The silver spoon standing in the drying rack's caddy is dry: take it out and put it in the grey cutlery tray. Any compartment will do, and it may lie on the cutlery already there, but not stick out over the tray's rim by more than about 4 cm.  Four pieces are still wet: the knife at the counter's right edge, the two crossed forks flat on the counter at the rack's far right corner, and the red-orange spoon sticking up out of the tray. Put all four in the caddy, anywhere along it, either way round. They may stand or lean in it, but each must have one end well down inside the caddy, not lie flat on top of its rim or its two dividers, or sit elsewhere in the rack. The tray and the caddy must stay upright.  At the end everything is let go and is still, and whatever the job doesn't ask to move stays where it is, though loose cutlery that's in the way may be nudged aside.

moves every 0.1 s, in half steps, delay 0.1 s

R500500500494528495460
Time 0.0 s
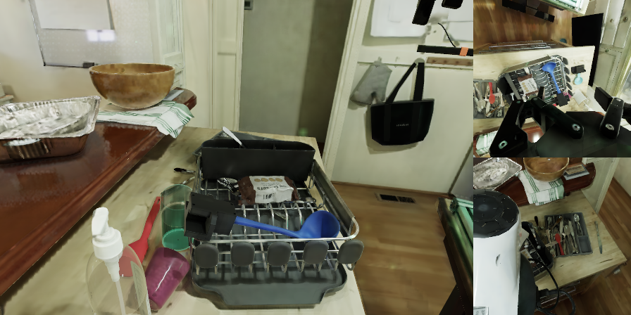C527 R572500362483596480481477404084e695451333

R500500500491554489460
R500500500484596479460
R500500500478626474469
R501500499473644470477
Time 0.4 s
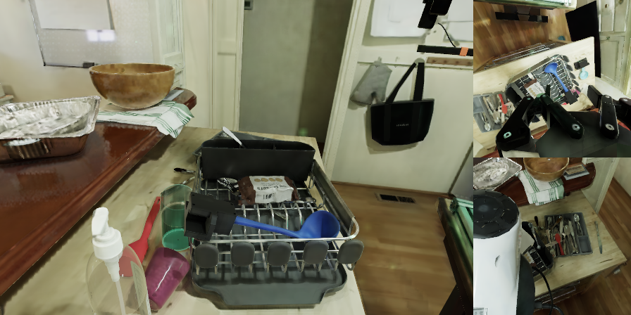C527 R572500362482596480453474415060e694451330

R501500499472652469486
R501498499470656467495
R501496499470658467500
R485510513476624478500
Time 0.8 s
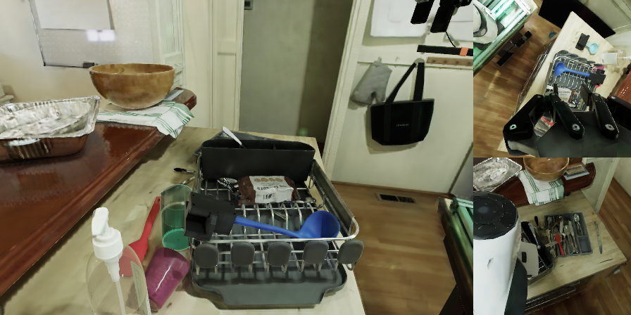C527 R572501363482596480406478475042e689451319

R467522527484590491500
R451536539490564502500
R438550549493554507500
R442550545493542507500
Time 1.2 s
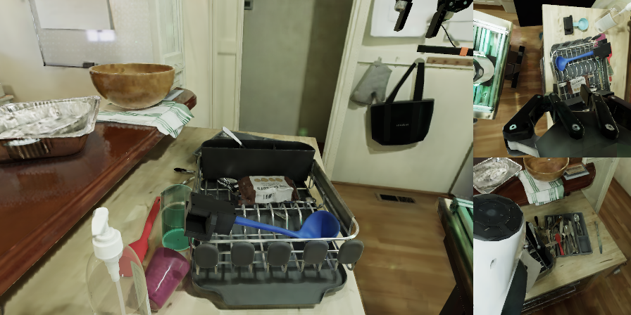C527 R567505367477596483405482525042e682450313

R441552546492540509500
R437552548493542510500
R442546545493538510500
R441550546492538509500
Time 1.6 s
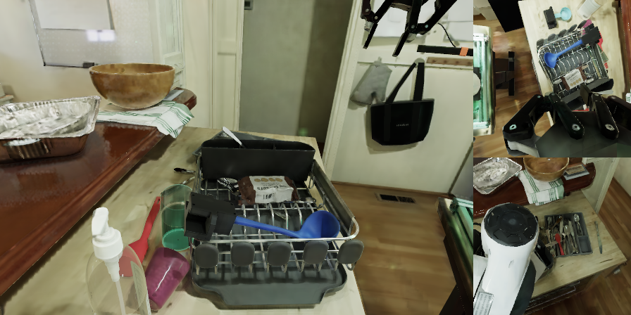C527 R560511373471595485411479540042e678448314

R438550549491540510500
R442546545491536510500
R440548548489536512500
R437552551489538512500
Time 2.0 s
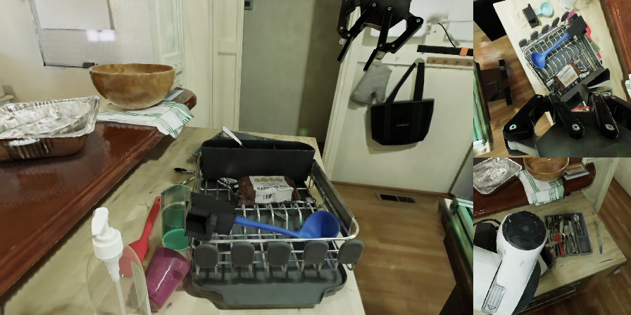C527 R551519380463592487421476557042e671445317

R441546546491536510500
R440550548489536512500
R437552551486538512500
R443546548488534510500
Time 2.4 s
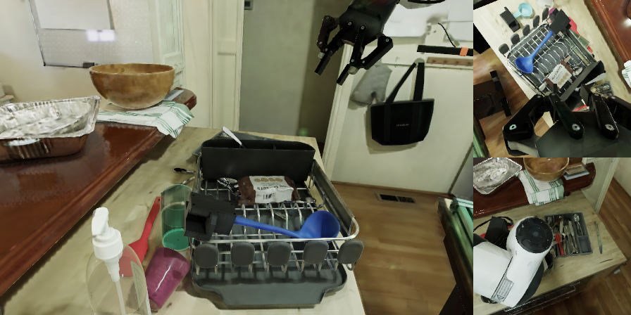C527 R544526386457589490432475569042e666443321

R440550551486536512500
R434552554485538513500
R440546548486534512500
R437548551484534512500
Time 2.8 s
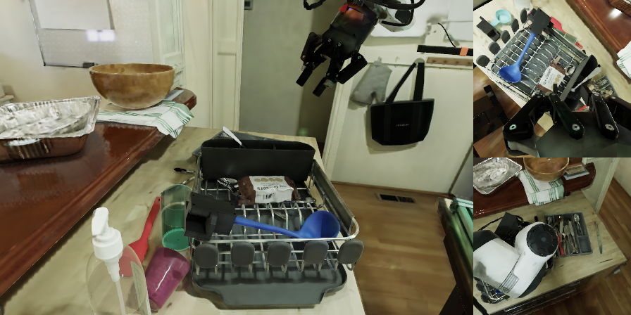C527 R537533393450586493446475580042e658440328

R430548552482536513500
R430540550484532515500
R426542551482532516500
R420546551482532516500
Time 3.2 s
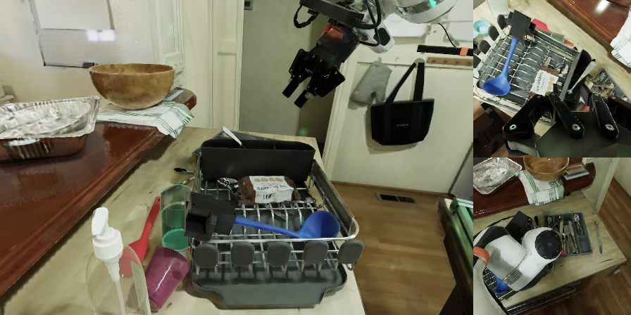C527 R531540399444583496461478590042e650439337

R426542548484528515500
R423546551482528516500
R420548557481528518500
R426544554485526516500
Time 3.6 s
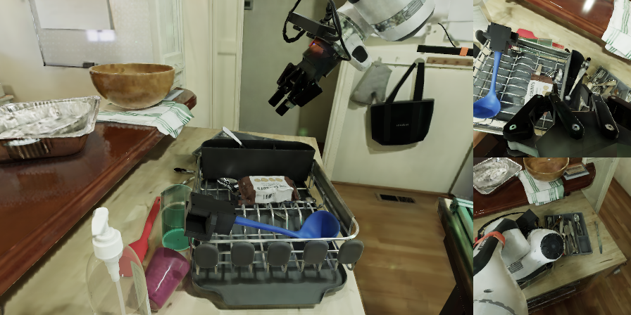C527 R523547405438578497477485596042e641439347

R427544555485524516500
R433540552486522515500
R437534548488520513500
R444528546489518512500
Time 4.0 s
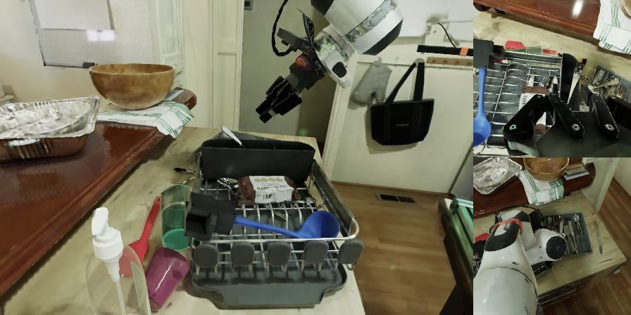C527 R515554411432573499489492599042e632442356

R456518536495514509500
R462514533496512507500
R466510528496510507500
R469508525496510507500
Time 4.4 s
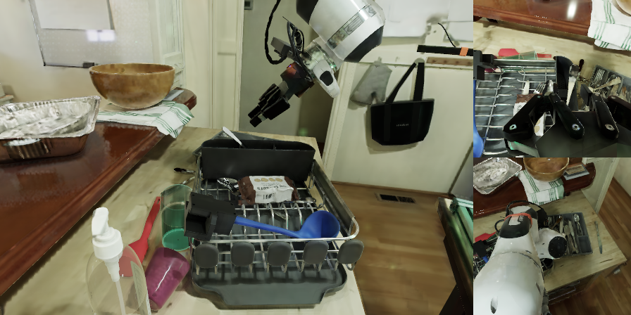C527 R510558415430571500496496600042e627445361

R471508525496508507500
R474506525497508506500
R474508525497508506500
R474508525497508506500
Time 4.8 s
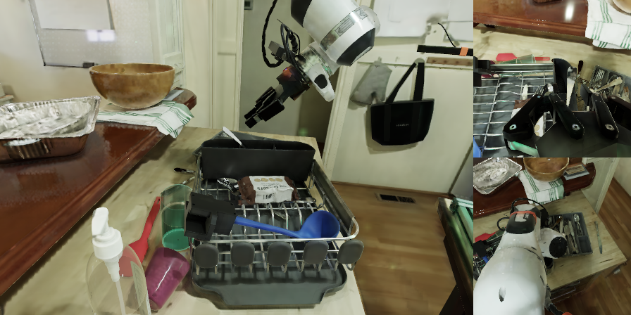C527 R508559416428569500500500600042e625446364

R477506525499506504500
R481504521502506504500
R485500519
R486498515
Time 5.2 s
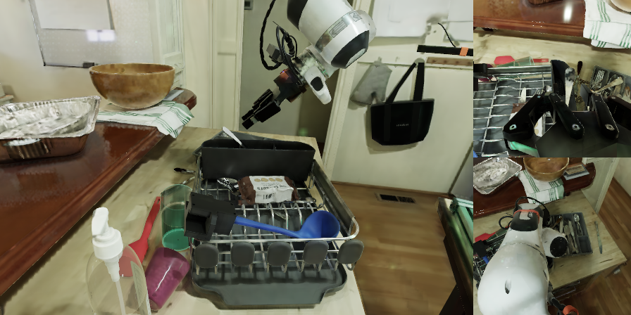C527 R507561417427569501502501600042e623447365

R488496513
R488496513
R491498510
R492500506
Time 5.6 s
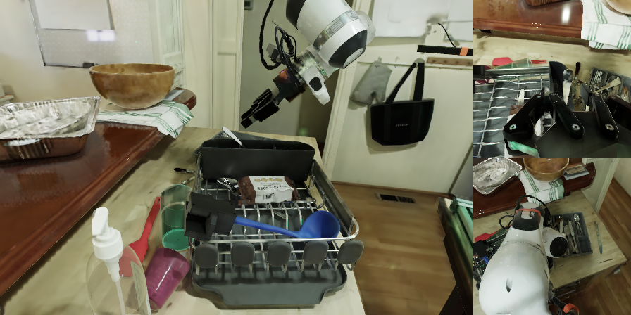C527 R506560419427568502503500600042e623447366

R494502503
hold
hold
hold
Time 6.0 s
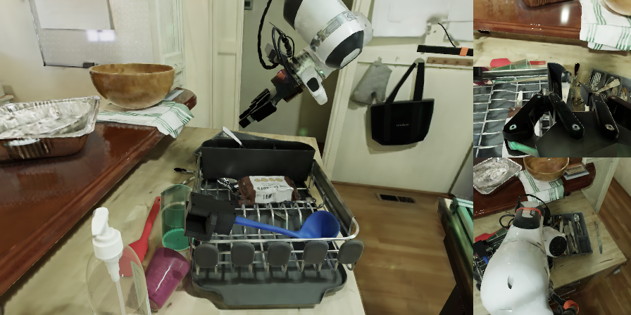C527 R505560419426568503503500600042e622448367

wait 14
R486512501500498500500
R472524501
R468526503
R462534506497498500500
R461538510499498499500
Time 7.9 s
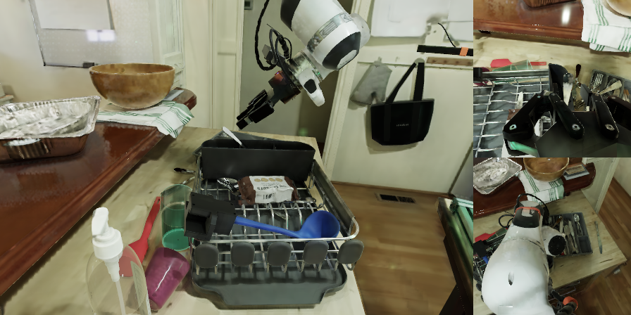C527 R502561419426567502502500600042e620449367

R464536513
R467534513
R469528513500498500500
R472526510
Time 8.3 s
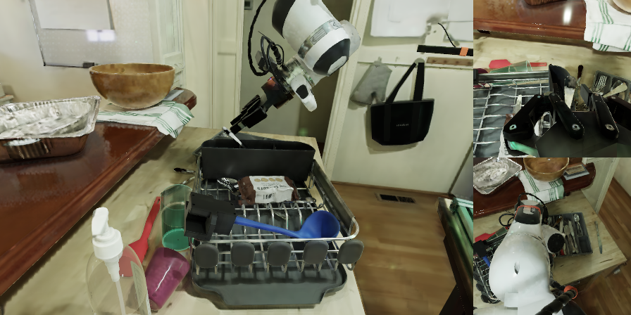C527 R498565419426567500501501600042e617452370

R474524511
R475522510
R475522510
R481518509
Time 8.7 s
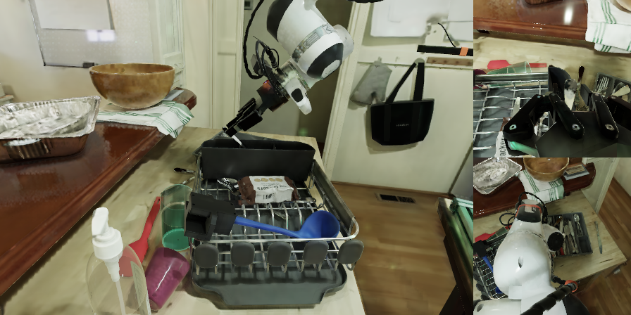C527 R496567419426567500500501600042e615454372

R485516508
R490512507501500499460
R492510506501500499460
R492510506501500499460
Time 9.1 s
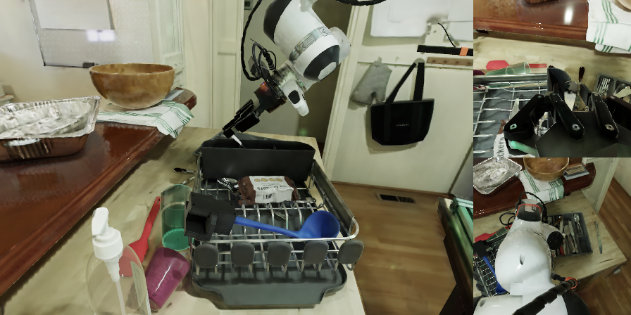C527 R495568420426567500500501600031e613455373

R492510506501500499468
R493510505501498499477
R496510504501498499478
R497508503500498500478
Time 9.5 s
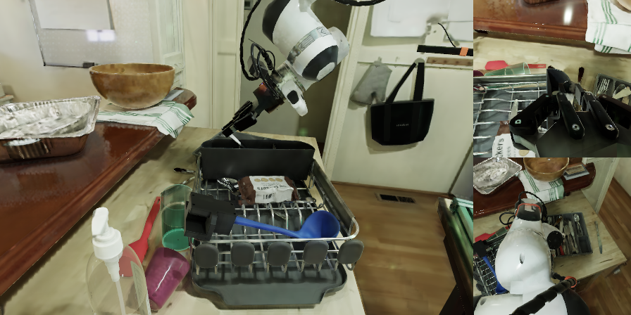C527 R494568420426567500501500600022e613455373

R500508503500498500478
R500508503
R503508503
R504506501
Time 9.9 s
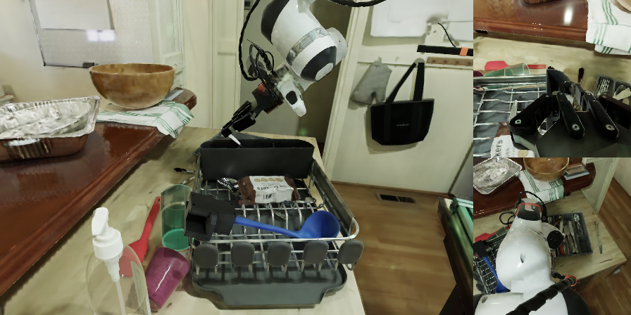C527 R493568420426567500500500600022e613455373

R504506501
R504506501
R504506501
R504506501
R504506501
R504506501
R506506503
R506506503
R506506503
R493482502
R482458499
R462422500
R446386499
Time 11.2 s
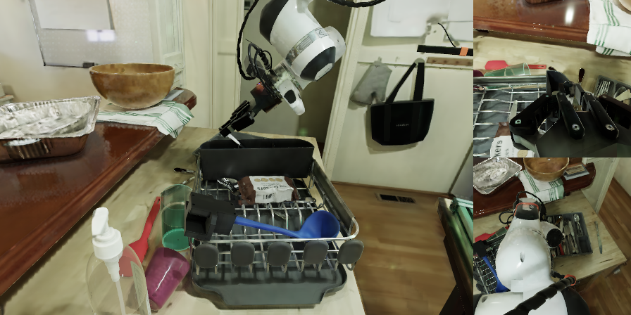C527 R492567420426568499499500600022e612456373

R439362498
R439348495499506501490
R463374523495510493490
R487408550491514483490
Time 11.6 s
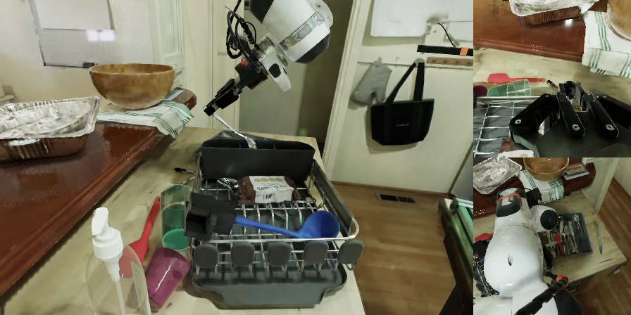C527 R481552421427568500499498600022e612454370

R505446556487514482490
R524486566485514481490
R534512567484514479490
R537530569485514478490
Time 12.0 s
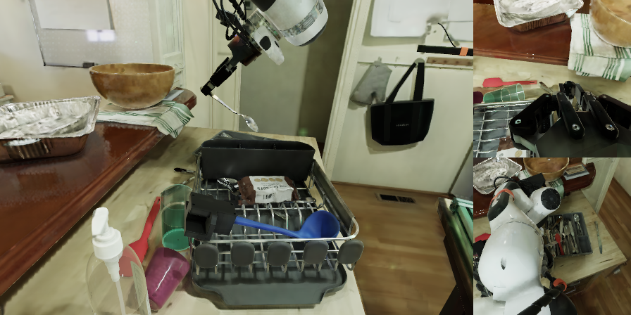C527 R481544431433574504504499600022e612454369

R526526551487512482490
R523528551487512482490
R524528554487514482490
R528528564486516479490
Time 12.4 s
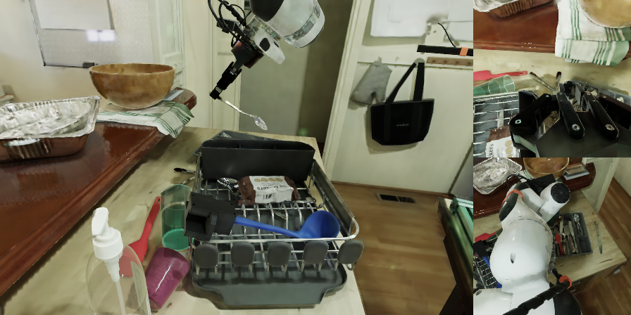C527 R485550442441580505510501600022e609457371

R523520551488514484490
R524522554488514484490
R525524558488516481490
R528528567488516478490
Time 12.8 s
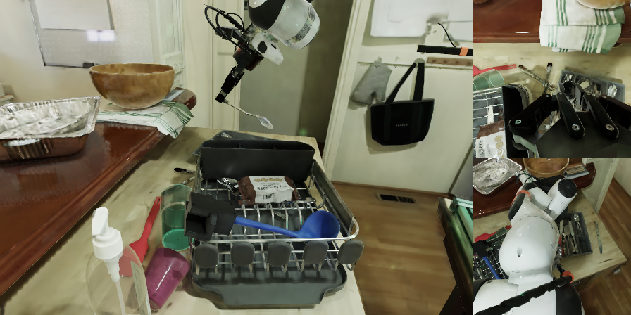C527 R489555451448585506515502599022e606461374

R524520554489514482490
R524522557491516483490
R525526561489518482490
R531530569489520479490
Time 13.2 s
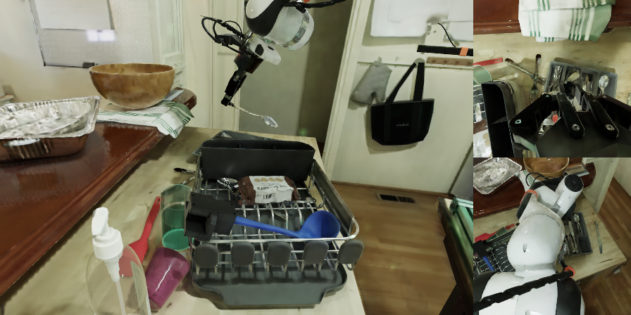C527 R493560461457590508521502598022e602466378

R524522557491516483490
R522528559492516485490
R524534560491516483490
R528542567492518482490
